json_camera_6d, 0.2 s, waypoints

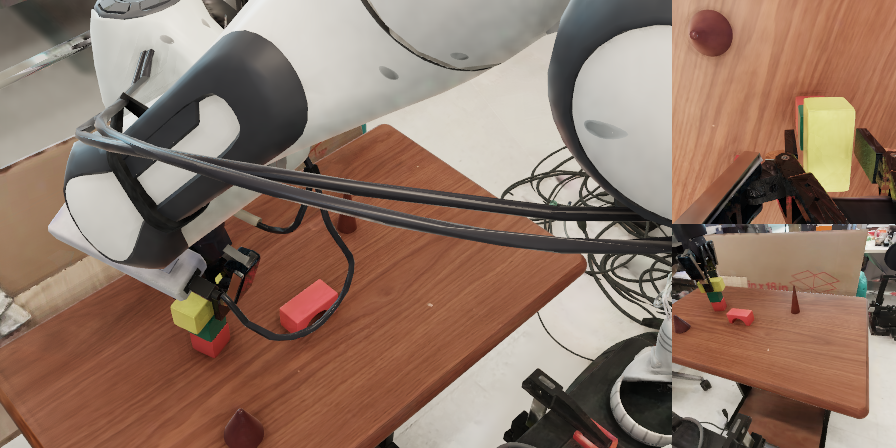R -135 74 839, 1 69 72, -87 -35 34, 47. Camera 730, 0 -70 -72
{"arm": {"position": [-0.135, 0.074, 0.839], "rotation": [-0.486, 0.635, -0.601, -0.874, -0.349, 0.339], "gripper": 0.047}}

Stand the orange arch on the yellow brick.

{"arm": {"position": [-0.132, 0.057, 0.821], "rotation": [-0.497, 0.624, -0.603, -0.868, -0.356, 0.347], "gripper": 0.088}}
